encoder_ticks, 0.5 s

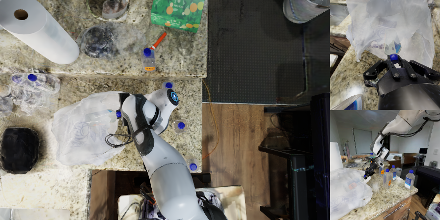R joints 4 20 7 -117 58 126 57, 558 260 92, -7 71 -70, 100 8 -2, 31. Camera 449 68 1091, 11 -3 -99, -9 -100 2
2098,2280,2127,719,2703,3477,2701,31

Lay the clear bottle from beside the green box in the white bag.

2091,2445,2182,843,2813,3445,2594,0
